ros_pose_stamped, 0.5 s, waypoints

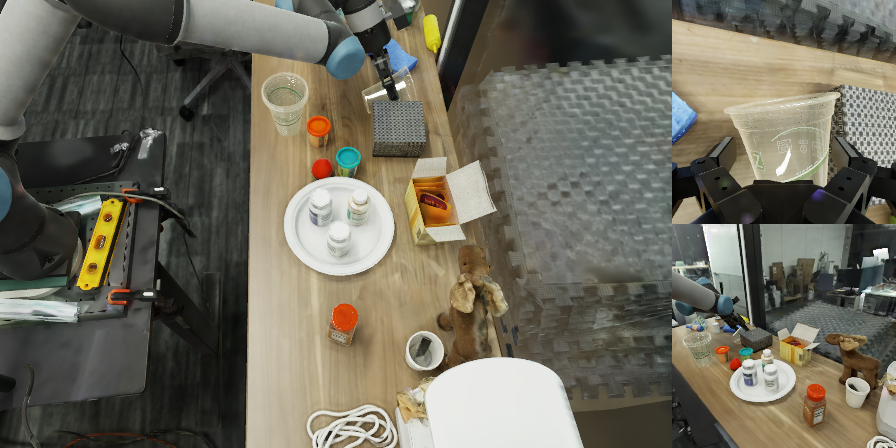R 737 319 41, 39 -40 -83, -6 -91 41, 85. Camera 535 -404 827, 6 44 -89, 100 -7 3
pose: {position: {x: 0.7370, y: 0.3195, z: 0.0414}, orientation: {x: 0.956, y: 0.014, z: 0.202, w: 0.213}}
gripper: {position: 0.0849}

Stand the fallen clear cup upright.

pose: {position: {x: 0.7389, y: 0.3173, z: 0.0354}, orientation: {x: 0.957, y: 0.019, z: 0.201, w: 0.210}}
gripper: {position: 0.0850}
